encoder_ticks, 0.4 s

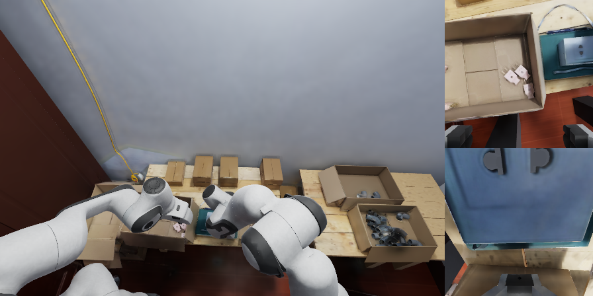R joints 42 22 -7 -133 -23 131 16, 378 -104 59, -11 -48 -87, 99 -14 -5, 0. L joints -46 -33 27 -164 20 132 18, 309 187 231, 0 0 -100, -17 -99 0, 75. Camera -41 -50 1140, 63 3 -77, 5 -100 0
2524,2301,1970,530,1792,3533,2227,0,1527,1670,2351,182,2273,3552,2254,75

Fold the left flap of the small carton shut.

2525,2298,1949,506,1747,3563,2260,0,1527,1668,2351,182,2273,3552,2254,78
